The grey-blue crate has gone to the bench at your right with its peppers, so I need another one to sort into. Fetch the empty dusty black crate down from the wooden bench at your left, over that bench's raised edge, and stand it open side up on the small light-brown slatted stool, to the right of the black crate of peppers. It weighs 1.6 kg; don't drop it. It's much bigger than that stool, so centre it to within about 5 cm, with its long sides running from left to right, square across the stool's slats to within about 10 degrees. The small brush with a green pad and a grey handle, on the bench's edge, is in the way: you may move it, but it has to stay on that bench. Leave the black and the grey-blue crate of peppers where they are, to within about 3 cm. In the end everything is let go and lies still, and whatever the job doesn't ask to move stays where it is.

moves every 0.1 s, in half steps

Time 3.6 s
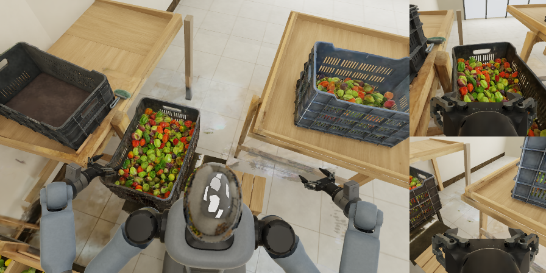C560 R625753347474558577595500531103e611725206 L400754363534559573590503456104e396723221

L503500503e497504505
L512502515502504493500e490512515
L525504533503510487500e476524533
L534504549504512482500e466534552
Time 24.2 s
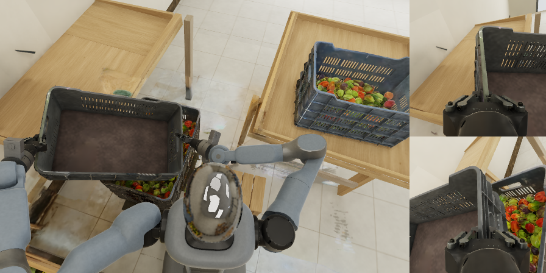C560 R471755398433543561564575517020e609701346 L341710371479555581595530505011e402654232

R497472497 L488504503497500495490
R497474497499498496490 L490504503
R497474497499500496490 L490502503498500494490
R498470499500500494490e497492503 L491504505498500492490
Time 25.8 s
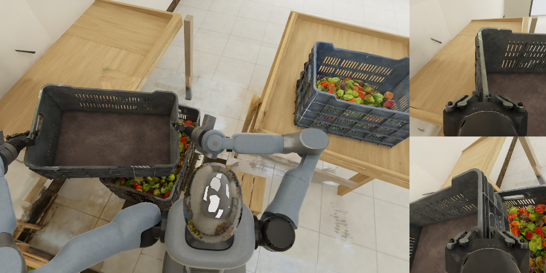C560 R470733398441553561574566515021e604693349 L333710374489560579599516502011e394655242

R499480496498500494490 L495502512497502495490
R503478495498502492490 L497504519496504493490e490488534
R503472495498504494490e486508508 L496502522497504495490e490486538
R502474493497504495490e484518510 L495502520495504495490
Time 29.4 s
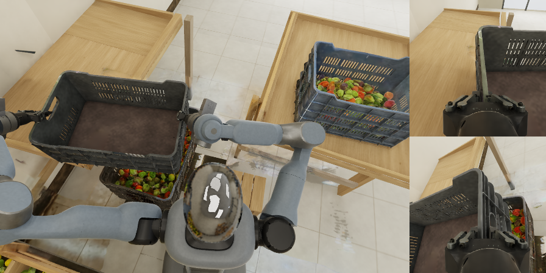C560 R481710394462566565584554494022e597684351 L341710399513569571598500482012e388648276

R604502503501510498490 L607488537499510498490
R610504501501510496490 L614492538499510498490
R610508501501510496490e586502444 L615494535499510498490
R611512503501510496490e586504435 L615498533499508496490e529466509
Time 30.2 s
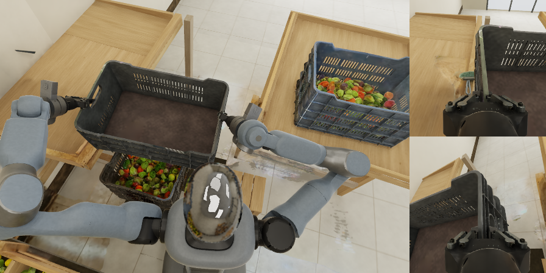C560 R522711396472564572584552486021e628689328 L383708413521569569596497473011e397638277

R611518503503510495490 L616516525497506497490e533470522
R612520499503510497490e564518398 L617520520497504497490e540466525
R611520495503510497490e557518389 L618522516498506499490
R612522484503510497490 L619526505497508497491
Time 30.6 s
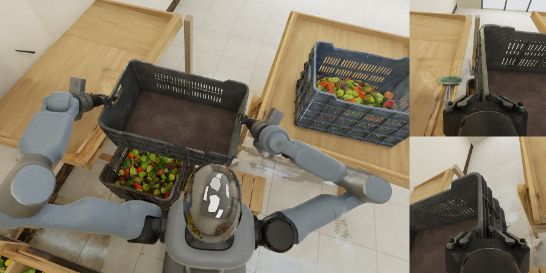C560 R545713396478562575585550483020e641693307 L405711418524569568596496471010e403633281

R612522478503510497490 L620524501497508497491
R611524466501508498490 L620524491495508497491e533478514
R607522459501508498490 L618524483495510495491e534476512
R602522448502508499490 L613524474495512495490
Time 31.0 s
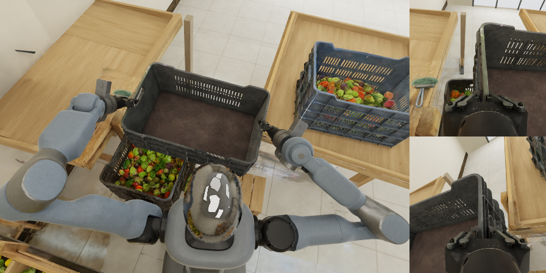C560 R567716390483560578585549480020e648699279 L429715418529570565594493467011e409629284

R598522442502506499490 L609526467495510495490
R597522439500506500490 L606524463495510497490
R595524437500508500490 L606524461495512497490
R594526435498508501490 L606522461495512497490
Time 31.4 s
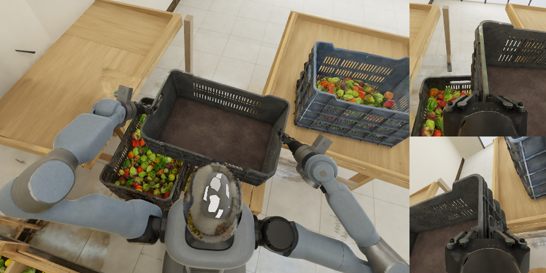C560 R587718378487558580584549479021e644703245 L450719411534572561591490460012e413626284

R597524437498506501490 L605522459495512495490
R597520439501506502490 L606522461497512495490
R599520438501508502490 L606522461495510495490
R599520436501508504490 L605522459495510497490
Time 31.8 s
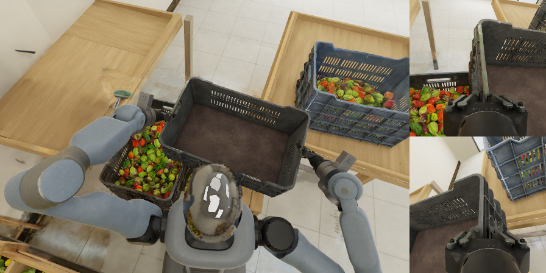C560 R606722365490558581585548477021e630710220 L472724404540573556588486455014e418624286

R599520438501510504490e398392389 L606522461495512497490
R595534431497510503490 L602530454493512498490e506500529
R588544427497510503490 L594538450493512498490e501504533
R570562423497510503490 L573554441492512500490
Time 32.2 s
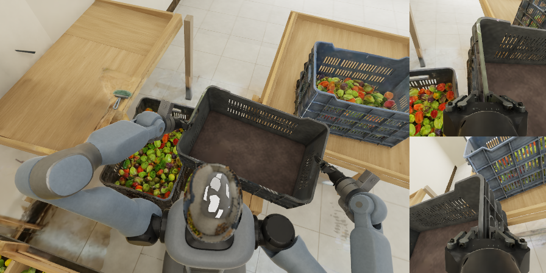C560 R626728350493556583584548474022e609692201 L494731394545574549584483448015e422623293

R552576422499510504490e422484455 L553572436489510505490
R531596444499508504490e449488472 L530594449490506509490
R520608468499506504490 L517606464496504509490e503518582
R507616486500502506490 L504614478499500511490e500530599
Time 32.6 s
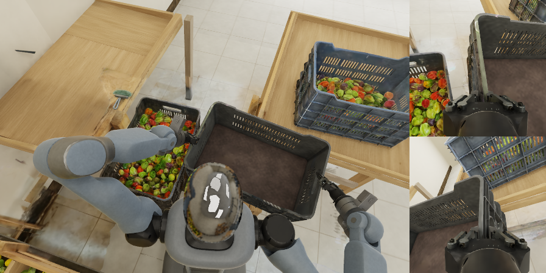C560 R632744340496557582584547472022e600692195 L499747386542579545583486446015e426623303

R505616497500502506490e524508512 L502614483499498511490
R503614503e534508518 L499616488499498513490
R500618500 L498616486497498513490e519558615
R501618502 L497616482499496513490e507576618
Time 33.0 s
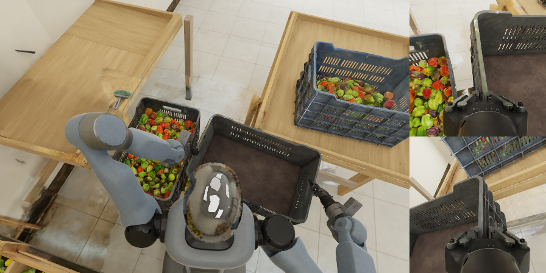C560 R633770341495557582583548472021e607696200 L498773384532582546586496448013e433634329

R502616506 L500612484501496510490
R503614510499500504490 L500614475499496513490
R500612515499498504490 L497614472499494513490e531604601
R498600517501498504490e543552538 L496606470501494510490e514614591
